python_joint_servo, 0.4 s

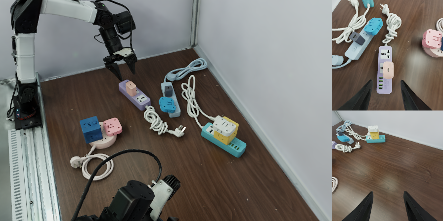R joints 25 63 48 -26 0 0, 304 -257 187, 68 32 -66, 42 -91 0, 61. L joints 7 105 79 -55 34 75, 377 351 106, 19 -54 -82, -94 -33 0, 58. Camera 185 -572 896, 24 64 -73, 94 -35 0
right.servo_j([0.445, 1.101, 0.842, -0.462, -0.002, 0.005])
right.gripper.move(0.061)
left.servo_j([0.118, 1.833, 1.378, -0.965, 0.587, 1.304])
left.gripper.move(0.058)

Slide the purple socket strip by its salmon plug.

right.servo_j([0.445, 1.101, 0.842, -0.461, -0.002, 0.005])
right.gripper.move(0.060)
left.servo_j([0.118, 1.825, 1.365, -0.967, 0.603, 1.299])
